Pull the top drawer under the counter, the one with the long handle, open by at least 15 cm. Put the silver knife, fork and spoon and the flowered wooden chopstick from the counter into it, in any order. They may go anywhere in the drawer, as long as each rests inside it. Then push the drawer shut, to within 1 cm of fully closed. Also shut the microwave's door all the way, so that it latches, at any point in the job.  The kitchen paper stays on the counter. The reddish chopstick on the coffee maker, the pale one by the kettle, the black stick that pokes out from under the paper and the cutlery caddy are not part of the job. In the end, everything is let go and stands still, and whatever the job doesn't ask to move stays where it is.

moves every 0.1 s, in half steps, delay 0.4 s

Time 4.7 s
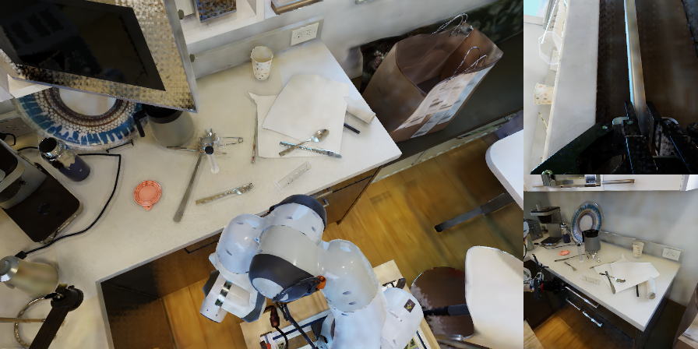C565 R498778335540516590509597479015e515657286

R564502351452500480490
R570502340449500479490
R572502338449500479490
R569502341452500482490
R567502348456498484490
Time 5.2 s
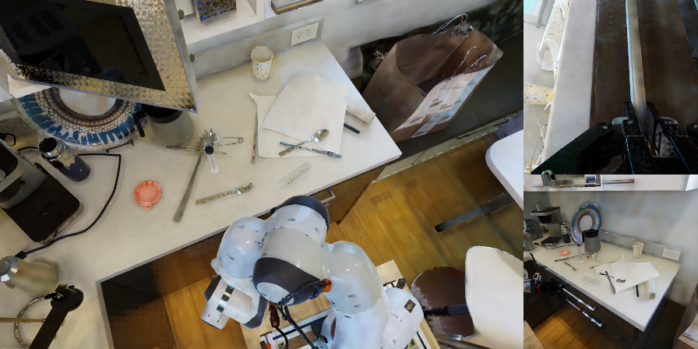C565 R501778328541521589514595471015e517653283

R563500355462498487490
R560500364469498488490
R553500382475500491490
R547500396480500491490
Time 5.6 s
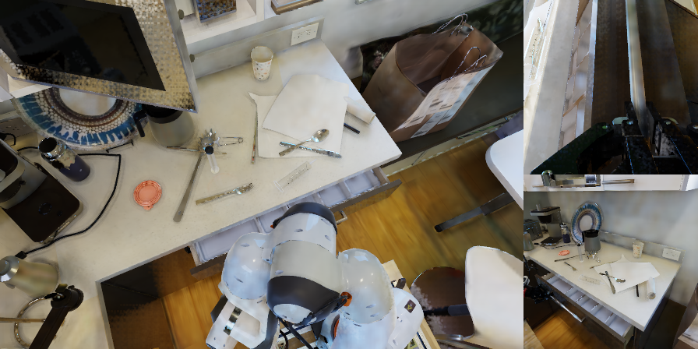C565 R511778307544534583521586454015e521646276

R535500418483500494490
R529500435487500496490
R520500455489502497490
R515500469490502498490
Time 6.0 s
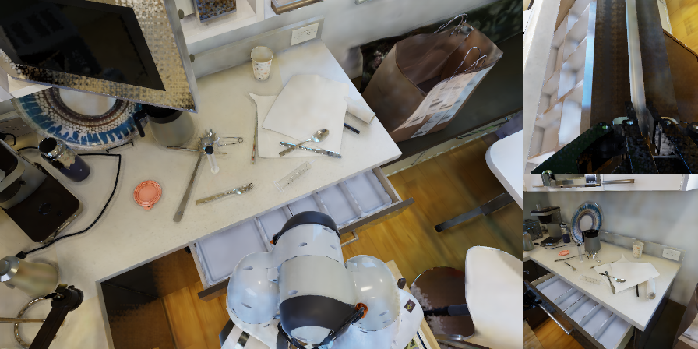C565 R518778290545541580525580445015e523642270

R510500476492502500490
R510500479492502500490
R510500479492502500490
R510500479492502500490
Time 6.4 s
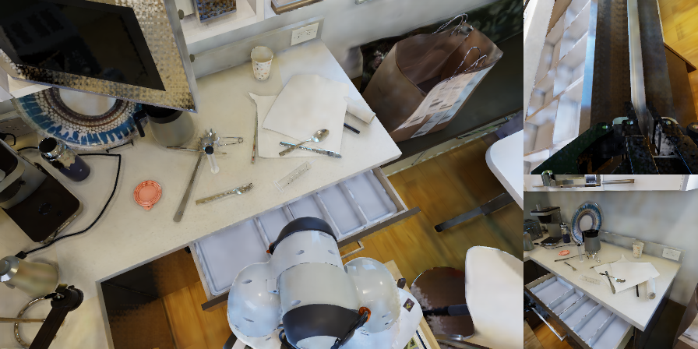C565 R521778283545542579527578443015e522641268

R509500480493502498490
R506500486493502498490
R504500493
hold
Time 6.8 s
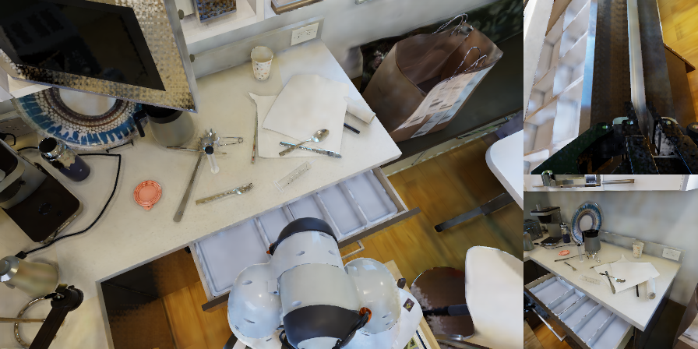C565 R521778282545543578527577442015e523640267

hold
R499500504
R499500504
R499500504
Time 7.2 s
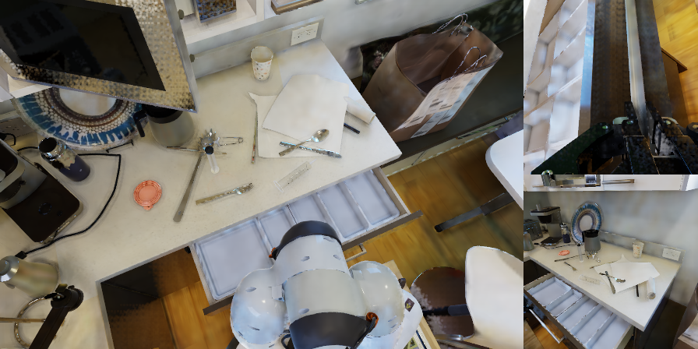C565 R523778279545545577526575440015e524639265

R499500504
R499500504
R499500504
R499500504
R499500504
R499498504503500500516
R499498504503500500516
R500482489503502500516
R503464472504504499508
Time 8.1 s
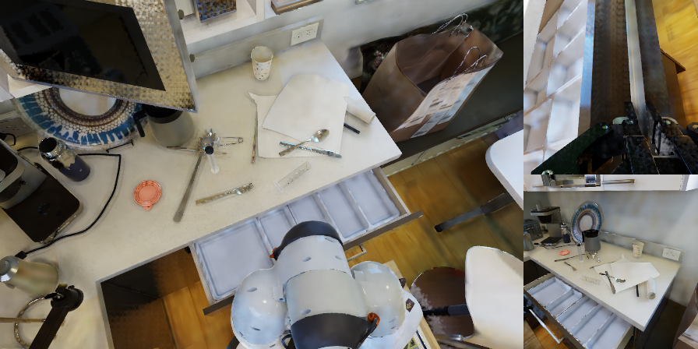C565 R523778279546546576527575439015e525638265

R525420462511522492500
R543378461520538489500
R557346475527556485500
R564332488531566483500
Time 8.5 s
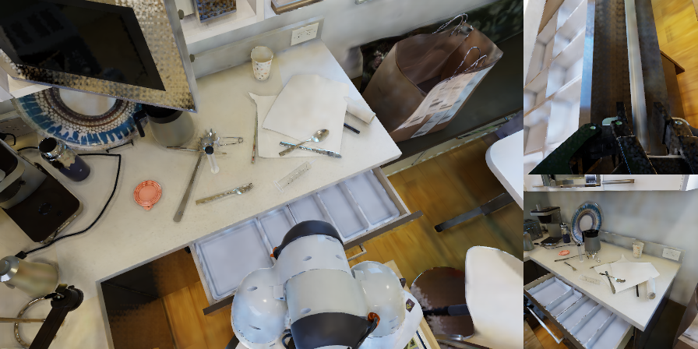C565 R523778279547546576526574439031e525638265

R552340522524570496500
R537356550518570510500
R510380596508564534500
R488394631504560552500
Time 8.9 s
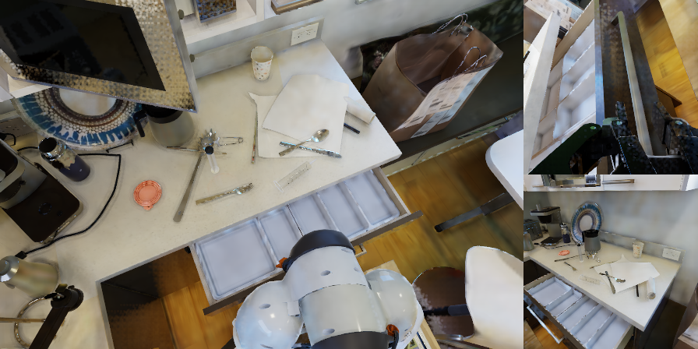C565 R531763273566535566520577439031e532633258

R465420654498550569500
R451440662493542579500
R440460662490536582500
R431474659490532582500
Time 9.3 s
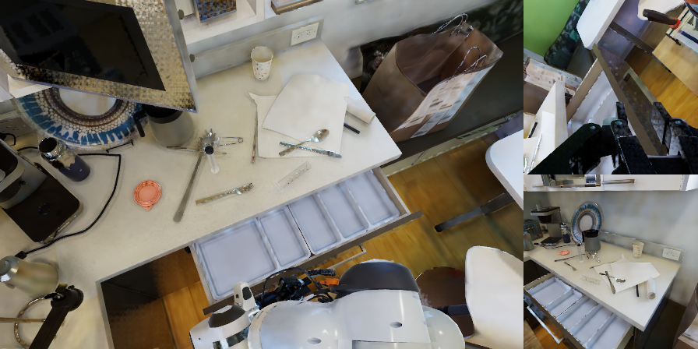C565 R536745280585534540496580441031e547627244

R427488657492530578500
R424496657492532575500
R421506657491534568495
R416514660491536562495
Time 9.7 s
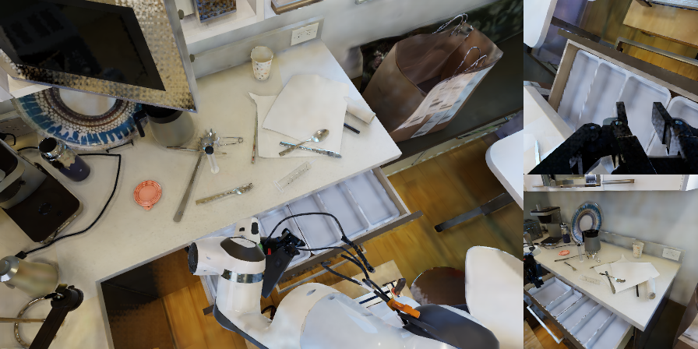C565 R529737305573566519453567443031e558626232

R413524663492538555495
R410532666494540551500
R410538668495542544500
R408542670497546540500
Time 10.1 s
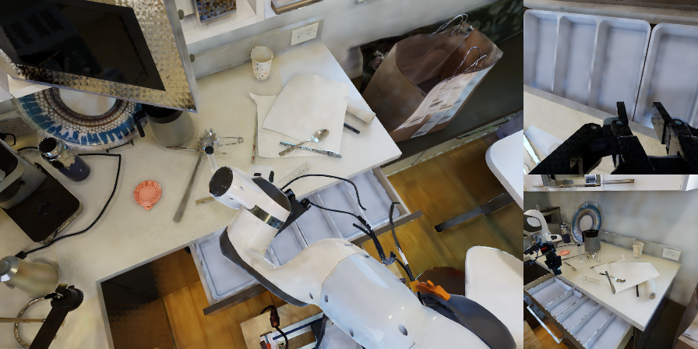C565 R520734330544590508423541451028e558625239

R408548670498550533500
R408552670500556528500
R413554654500554523500
R420554639500552517500
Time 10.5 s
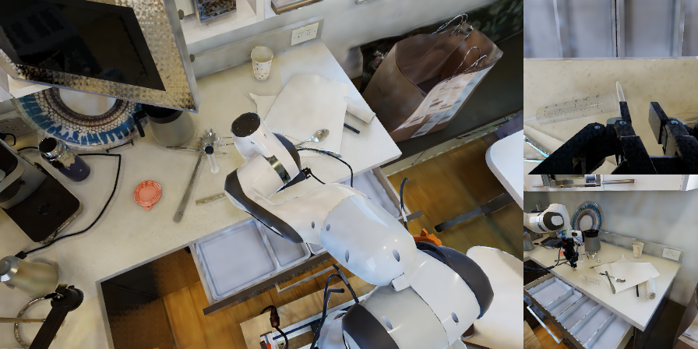C565 R510735355519598502408518467025e556626258

R432546605498542513500
R442538576497532508500
R454528542497522506500
R464522518496516501500
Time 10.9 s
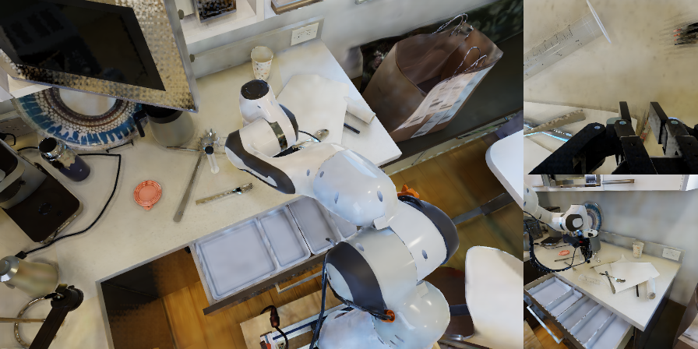C565 R501739379505600501401505489025e553633278

R472518500496512499500
R477516491496510499500
R480516486496508499500
R483516486494508497500
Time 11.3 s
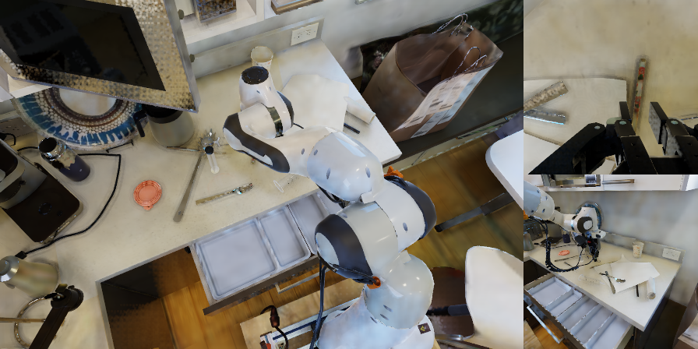C565 R496742391499600502400499501025e551639290

R485516487494506497500
R489512491496504499500
R497506497
hold
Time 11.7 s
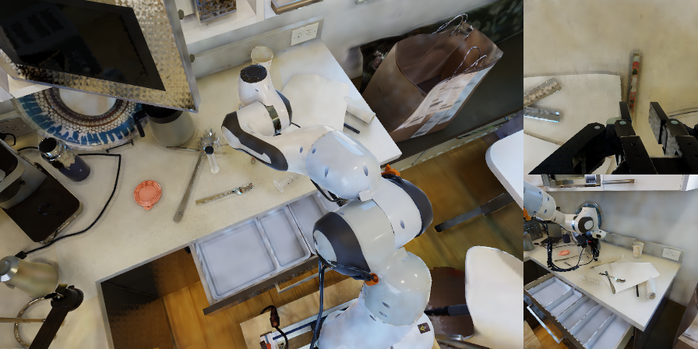C565 R494743392499600502400499503025e550640291

R504498501
R503496500
hold
hold
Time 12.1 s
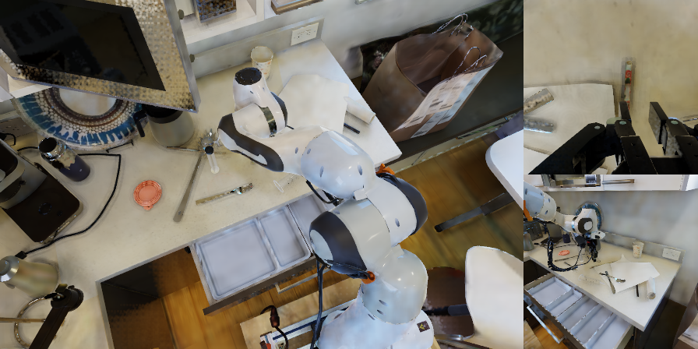C565 R492745391500600500400500506025e549641292

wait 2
R499512484500500500494
R500524472500500500494
R499544459500498500495
R498558452
R499558462
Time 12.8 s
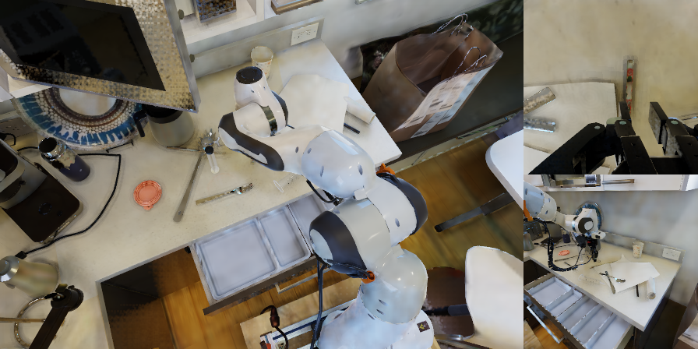C565 R493745391500600499400500506024e549641292

R499550473
R502536484
R502526493506502500500
R500522497506502500500
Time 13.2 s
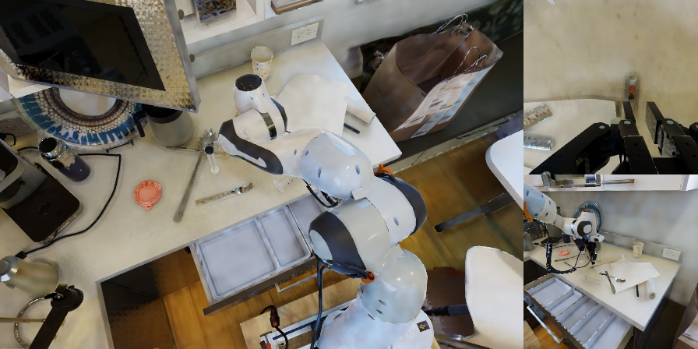C565 R493751387500600497400501505019e549641292

R500520500506502500500
R500520503506502500500
R500520503506500500500
R500520503506500500500
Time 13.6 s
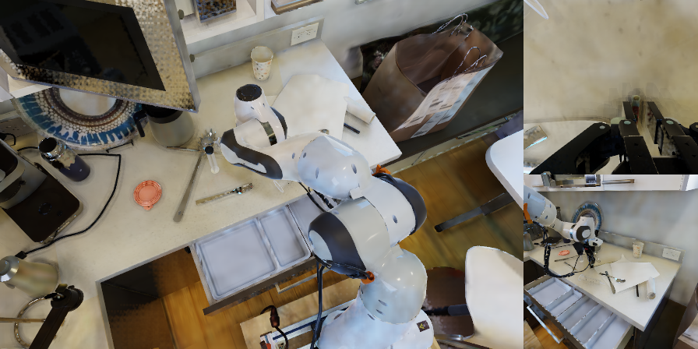C565 R493756384500600497400500505018e548641292

R500518503506500500500
R501518504506500500482
R501518504506500500482
R503516503506500500485
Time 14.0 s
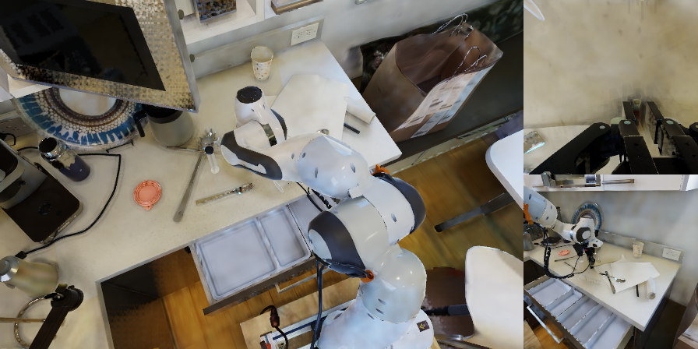C565 R493758384500600497400500505018e548642292

R504516501506500500494
R504514501506500500494
R504514501506500500494
R497504497
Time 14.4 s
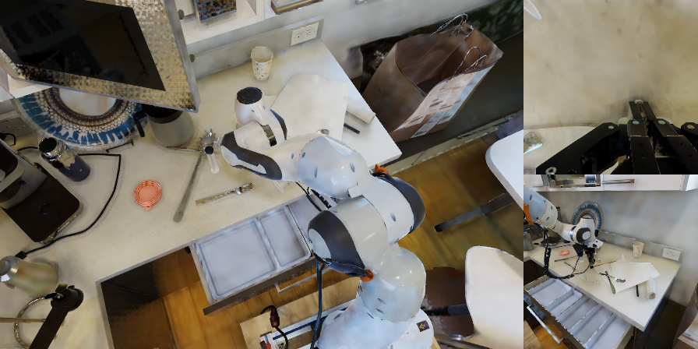C565 R492758384500600497400500505007e548642292

R490496493
R483486483
R476476473
R479462462507500499494
R488450453507500499494
R507446435516492496494
R525444420526484495494
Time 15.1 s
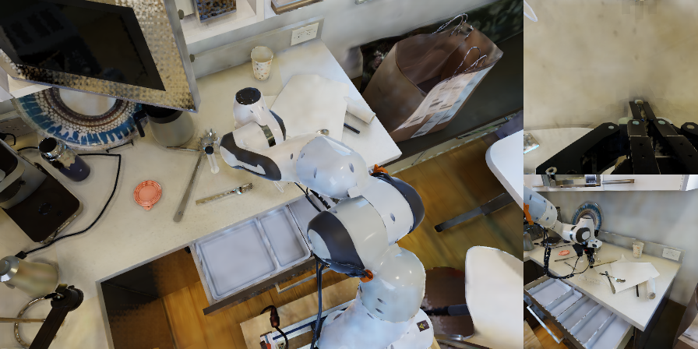C565 R491758384499600498400500505007e548642292

R548440395545468492494
R567436374564454488494
R583432353574444487494
R590430337578440486494
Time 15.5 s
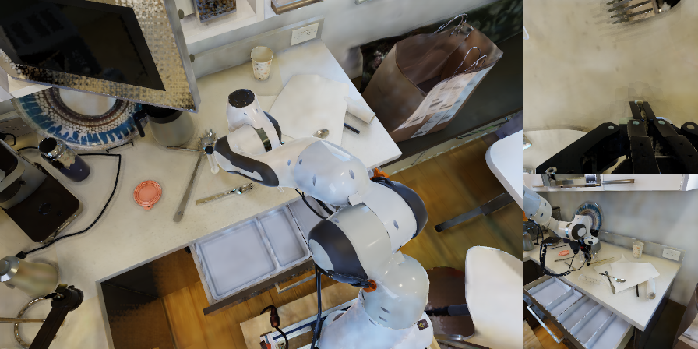C565 R487752379499600501400499503007e548638286

R590434340574446487494
R586440350567452488494
R574452381552462491494
R562462409541472494494
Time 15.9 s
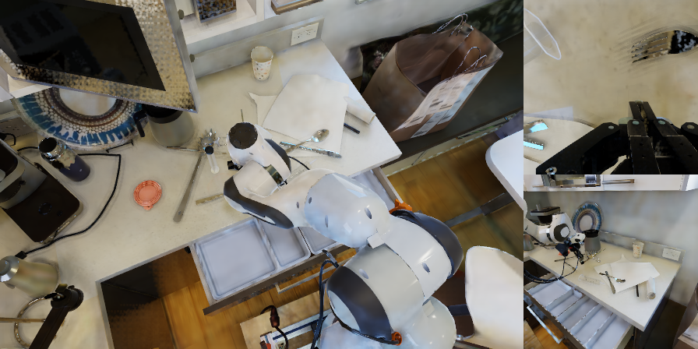C565 R491744367500596527402505483007e553628265

R543476444528482495494
R527486468518490496494
R516492482511494497494
R506496489508494500494
